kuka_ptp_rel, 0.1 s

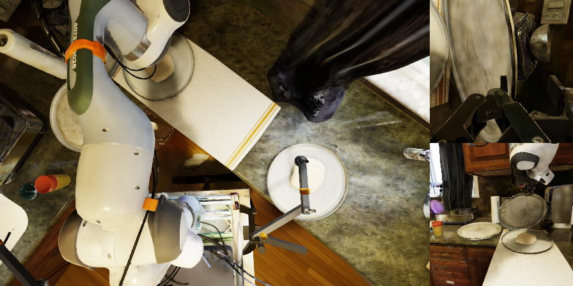R joints -16 13 20 -97 55 124 -2, 706 185 331, 31 76 -57, 22 53 82, 46. Camera 331 -191 900, 0 7 -100, 6 -100 -7

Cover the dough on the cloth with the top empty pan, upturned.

PTP_REL {A1 -0.72, A2 -0.34, A3 -0.50, A4 -1.27, A5 0.57, A6 -0.52, A7 -1.64}
GRIP(46.2)
